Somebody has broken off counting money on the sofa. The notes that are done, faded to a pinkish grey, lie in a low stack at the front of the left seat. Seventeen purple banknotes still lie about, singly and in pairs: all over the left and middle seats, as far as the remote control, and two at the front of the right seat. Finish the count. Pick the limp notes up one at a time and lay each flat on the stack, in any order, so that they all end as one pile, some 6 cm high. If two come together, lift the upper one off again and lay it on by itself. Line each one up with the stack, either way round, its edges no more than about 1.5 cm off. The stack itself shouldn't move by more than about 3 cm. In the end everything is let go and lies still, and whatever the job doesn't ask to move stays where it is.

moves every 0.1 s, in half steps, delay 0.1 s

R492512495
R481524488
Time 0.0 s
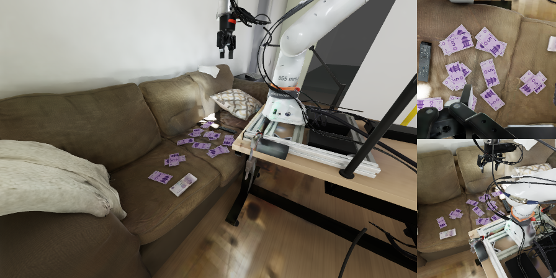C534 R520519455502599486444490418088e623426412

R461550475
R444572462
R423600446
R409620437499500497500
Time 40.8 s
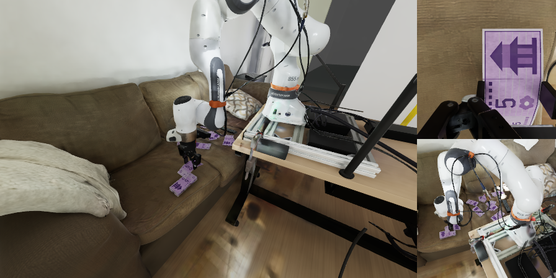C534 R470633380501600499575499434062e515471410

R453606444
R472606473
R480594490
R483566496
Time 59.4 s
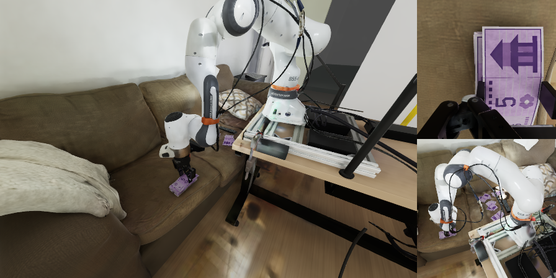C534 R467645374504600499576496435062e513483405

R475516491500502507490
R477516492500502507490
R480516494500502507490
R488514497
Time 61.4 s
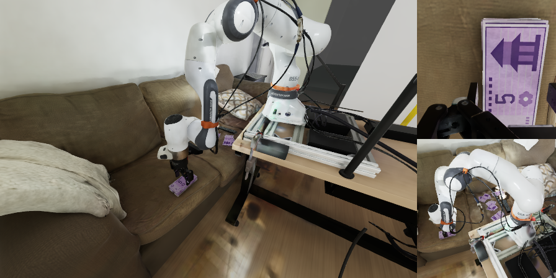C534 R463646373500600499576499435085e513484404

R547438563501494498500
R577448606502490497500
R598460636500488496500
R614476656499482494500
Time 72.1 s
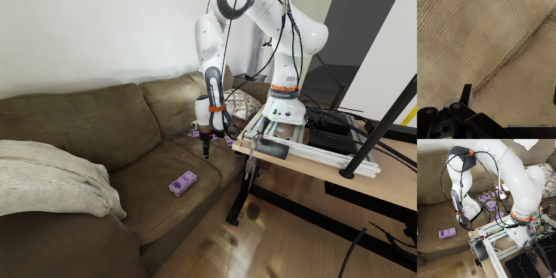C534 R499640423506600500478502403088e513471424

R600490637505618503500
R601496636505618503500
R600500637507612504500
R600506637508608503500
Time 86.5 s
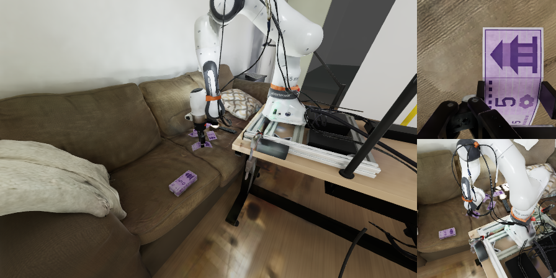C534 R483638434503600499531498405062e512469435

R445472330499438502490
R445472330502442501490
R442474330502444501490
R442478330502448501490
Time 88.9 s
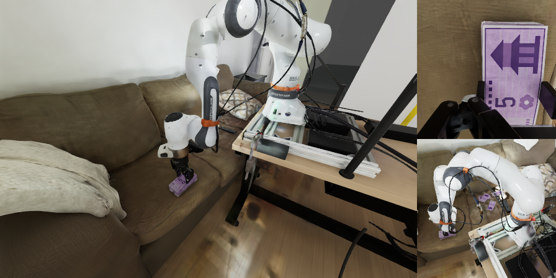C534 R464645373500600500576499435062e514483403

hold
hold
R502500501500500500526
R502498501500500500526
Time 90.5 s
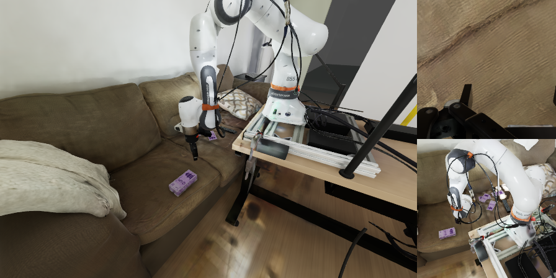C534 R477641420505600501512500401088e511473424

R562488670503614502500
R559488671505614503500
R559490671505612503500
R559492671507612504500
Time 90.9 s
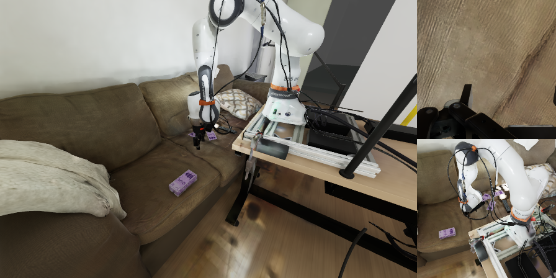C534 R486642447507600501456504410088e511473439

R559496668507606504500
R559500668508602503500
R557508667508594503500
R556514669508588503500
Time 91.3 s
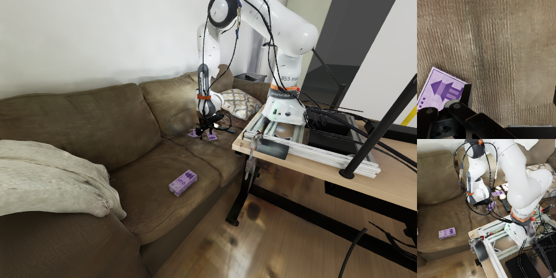C534 R495642474507600501417507445088e515474456

R550534653506572502500
R546554636504558500500
R533572593503538499500
R524586556502522501500
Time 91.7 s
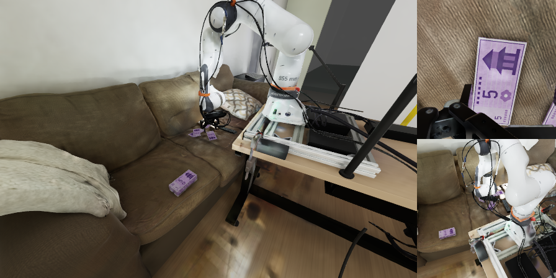C534 R503647496507600501404507474088e518479469

R511580524502512501500
R503568507502506501500
R497544501
R496524502
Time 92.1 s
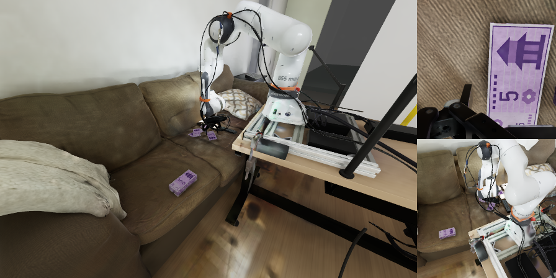C534 R505657498508600501403508477088e519487473

R497510505
R497504505
hold
hold
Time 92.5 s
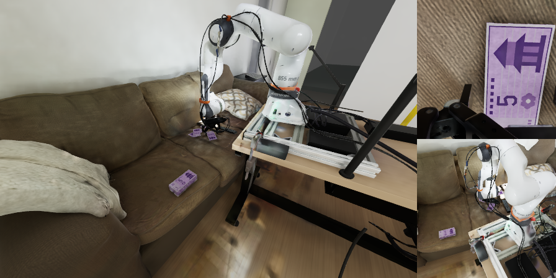C534 R504658498508600501403508478088e518489473

hold
hold
hold
hold
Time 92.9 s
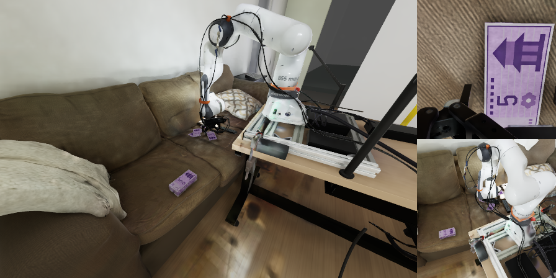C534 R504658499507600502402507480088e518490473

hold
R502500501
R502502501
R501502498500498500483
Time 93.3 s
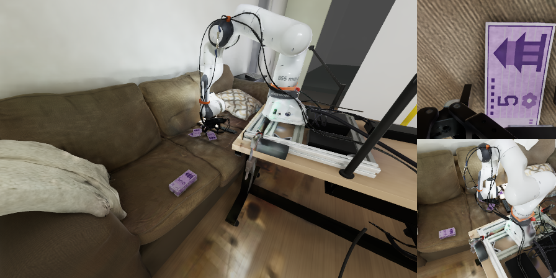C534 R504658499507600502403507479088e518490473

R501502498500500500483
R500502500498500499460
R500502500498500499460
R500502500498500499460
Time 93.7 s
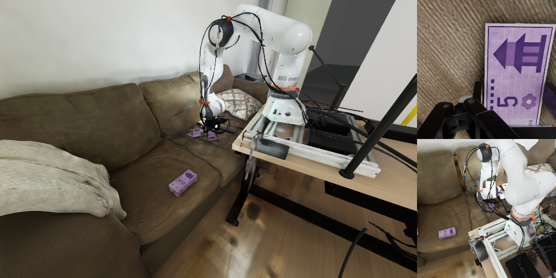C534 R503658498507600502403507479062e518490473

R506504502498500499460
R506486502498500499460
R506468502498500499460
R500436481498492499490
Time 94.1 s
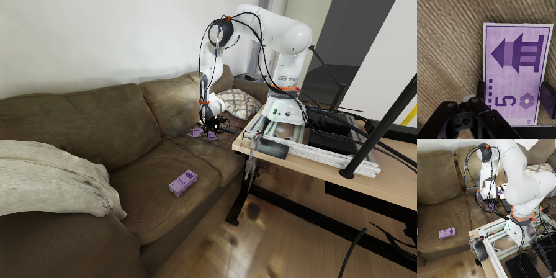C534 R503658498507600502403507478062e518489472

R493402462498486499490
R479388411496466500490
R464386363496448500490
R454404323494428498490
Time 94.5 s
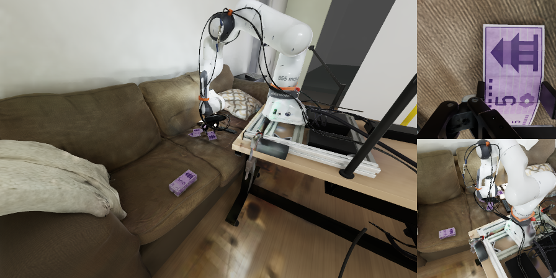C534 R500649492506600501406506467062e517482467

R455424307496414500490
R456438306494402501490
R459448312496396502490
R458452321496390502490
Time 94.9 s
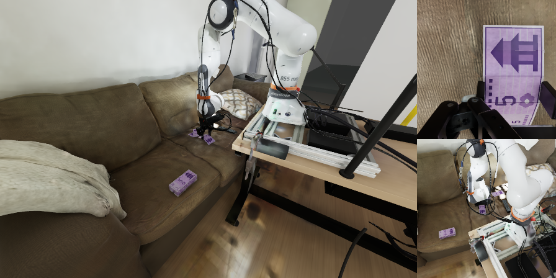C534 R491643462505600500431503428062e513474451

R456454324496386502490
R453454325498384503490
R453454325498382503490
R452456327498384503490
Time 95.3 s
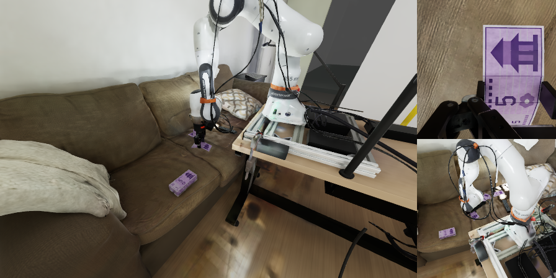C534 R482639434502600499482499402062e512471434

R450458330499384502490
R447460333500390500490
R446460332503394499490
R445464330503404499490
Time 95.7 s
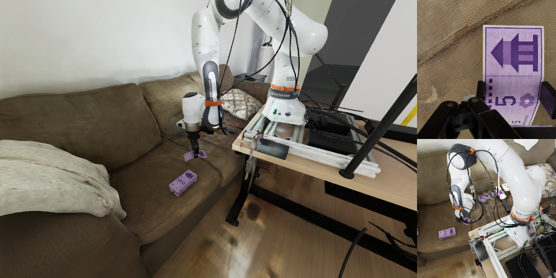C534 R474636407500600498538498407062e513469419

R445468330504412500490
R449488342504430500490
R452510356504446500490
R465544399506466499490
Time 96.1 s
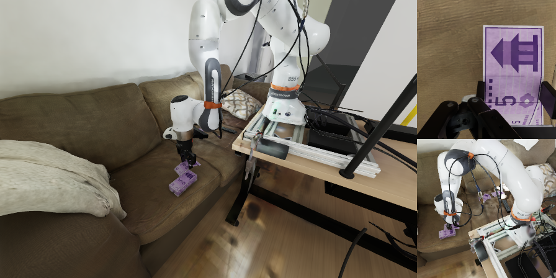C534 R467632381500600497570498428062e515471409

R474574436506480499490
R484578473506490499490
R488570492504494500490
R490544501504494500490
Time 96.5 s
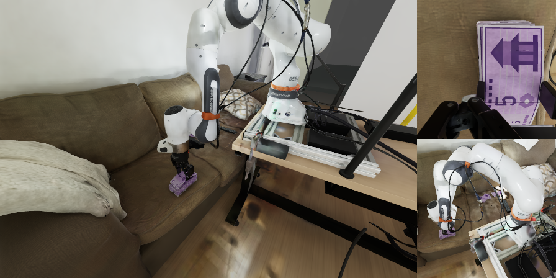C534 R465642373501600498574498433062e514479404

R488520500504494500490
R489502498
R492494497
R496494500
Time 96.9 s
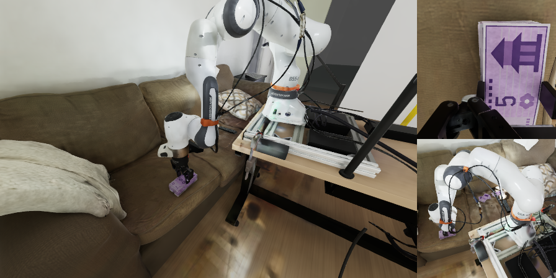C534 R464645373501600498575498434062e513483404

R497494501
R499494502
R499496502
R502496501
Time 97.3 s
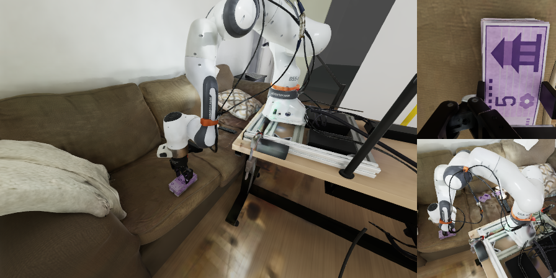C534 R463645373501600499577499436062e513483404

R502496501
R503496499
R503496499
R501496498
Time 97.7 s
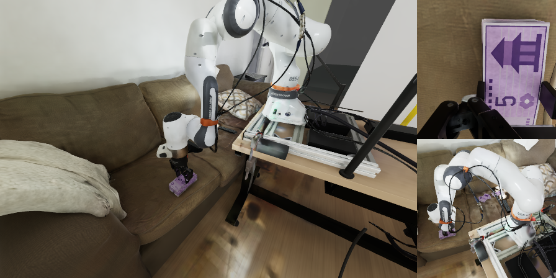C534 R463645373501600500576499435062e513483404

R500496500
R502496501
R501496503
hold
hold
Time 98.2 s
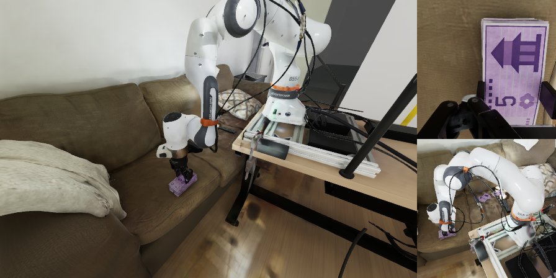C534 R463644373501600500576499435062e514483403

hold
hold
R504498500500500500526
R504498500500500500526
R503482502500500500526
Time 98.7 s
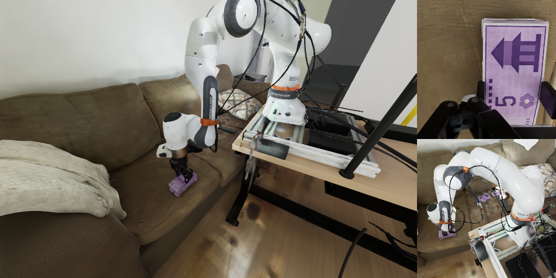C534 R463644373501600500576499435068e514483403

R501466503500500500520
R502448534500510500511
R505438567498520499500
R509446620498540499500
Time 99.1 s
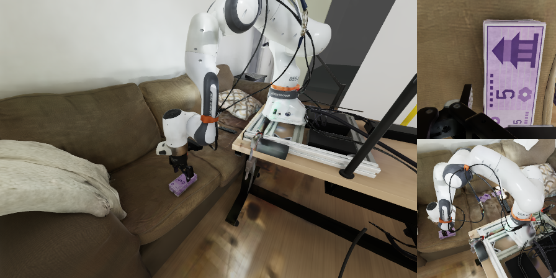C534 R463639376500600501574500433088e514478406

R512458655497556498500
R513476677495572497500
R512488681494582498500
R512496678494592501500
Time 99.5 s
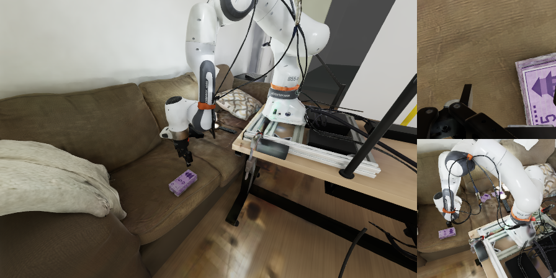C534 R465635402504600502549499413088e513471417

R509498675496600502500
R507498671497606501500
R504498669499610502500
R501498669500612500500
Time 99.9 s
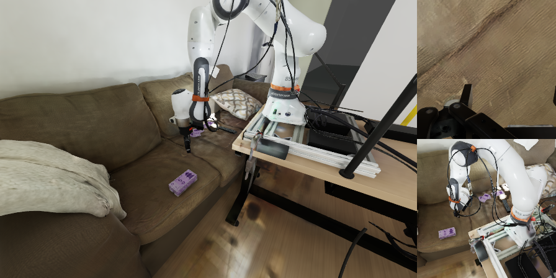C534 R467635430506600500499500400088e512469431

R502500672502612501500
R503502673503612499500
R503502673502612497500
R499504673503608495500
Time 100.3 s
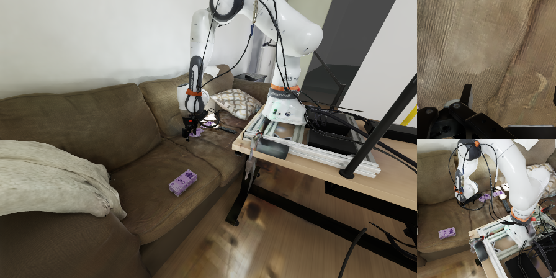C534 R469634458506600499445503416088e513469443

R493506674502606497500
R491512674502598497500
R491518674502592497500
R492528665502580497500
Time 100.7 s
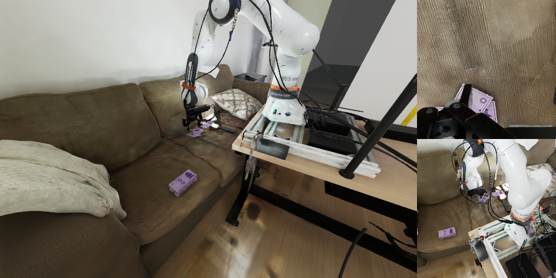C534 R471631486509600499411507454088e515470452

R491534656501568498500
R489542628501552498500
R487548606500540500500
R485554569499524502500
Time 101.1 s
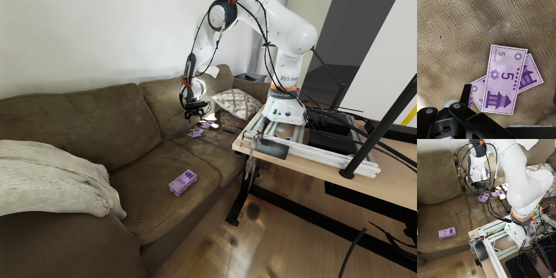C534 R473632507511599498402510483088e515475460

R484558540499514502500
R485552519498506503500
R486542507
R487534506
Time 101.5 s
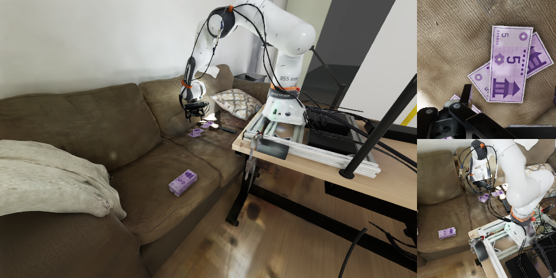C534 R472636512511599498401511487088e515479463

R487526506
R487524506
R488524504
R491522504
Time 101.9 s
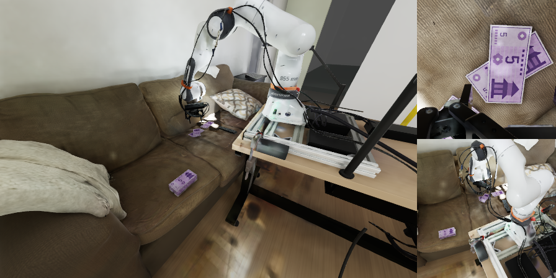C534 R471637512510599498401510488088e515481463

R494518501
R496512500
R497504501
hold
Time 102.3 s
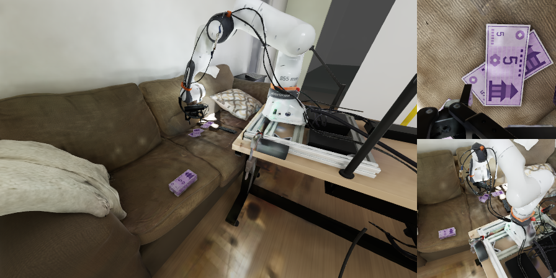C534 R471640512509600497401509489088e515483464

R498494499
R501494498
R502496497
R502496497
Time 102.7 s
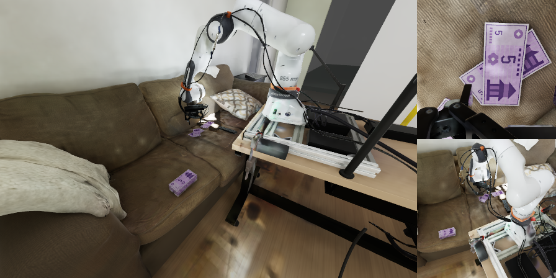C534 R470640513509600497401508488088e515484464

R504496498
R504496498
R504496498
R504496498
R503510499
R504526500
R506560502504502498500
R508592505507504497500
R505608508508506498500
R500616512510506499500
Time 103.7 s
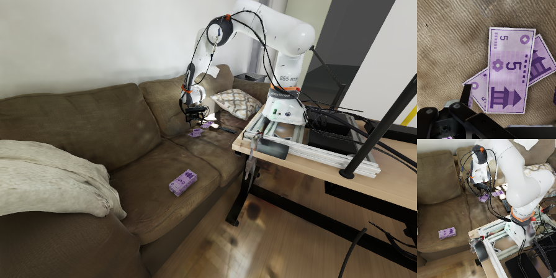C534 R473647511511599496401511488088e514489464

R493598515511506502500
R486578517510504504500
R484552518508504505500
R482532517508504505500
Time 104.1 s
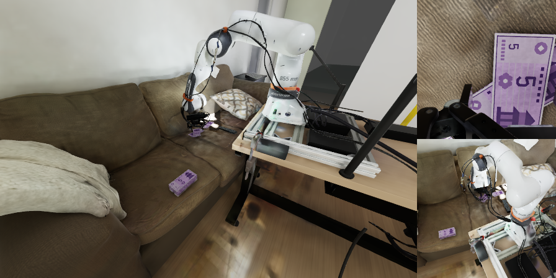C534 R475658511513599497401512489088e514498465

R482520517508504505500
R485516516508504505500
R489514514507504504500
R490516512507504504500
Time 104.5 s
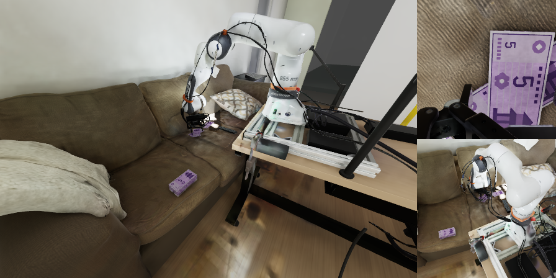C534 R473658512512599497401511489088e514501465

R494516510505504503500
R496512507
R497508505
hold
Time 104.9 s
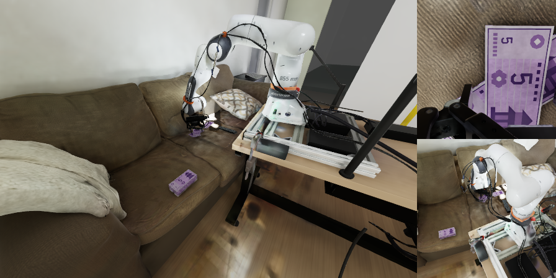C534 R473660513510599499401510491088e514503465

hold
R500496500
R501496498
R502496497
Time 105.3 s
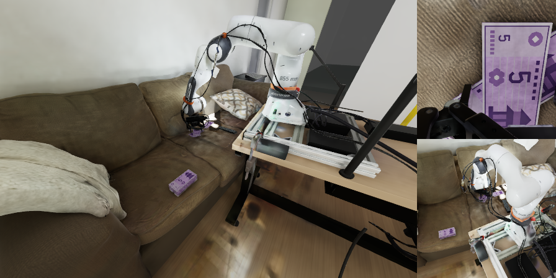C534 R472660513510600500401510491088e514503465

R502496497
R502496497
R504496498
R504496498
R504496498
R504496498500500500483
R504496498500500500483
R504496498500500500460
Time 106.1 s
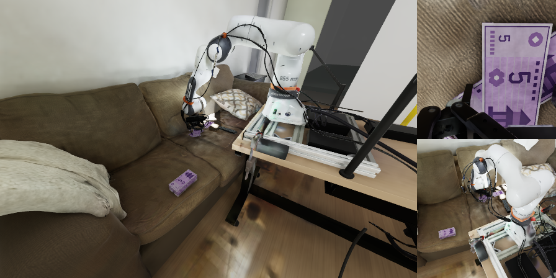C534 R472661513510599500401510491075e514503465

R503496499500500500460
R501496498500500500460
R502498497500500500460
R502482497500500500460
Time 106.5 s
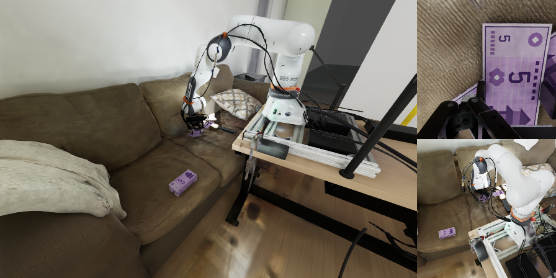C534 R472660513510599500401510491062e514502465

R501466498500500500460
R499434483500492500490
R497408465500486500490
R496402414497466501490
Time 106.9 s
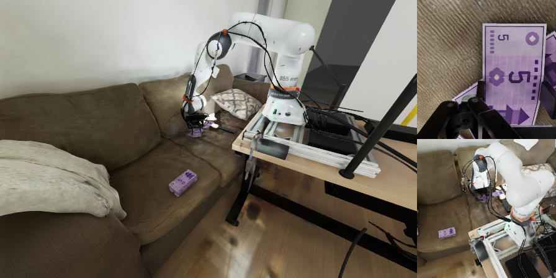C534 R472655512510600500401510490062e514496464

R496404369494450501490
R501424332494432501490
R504444315494420501490
R509458316496408502490
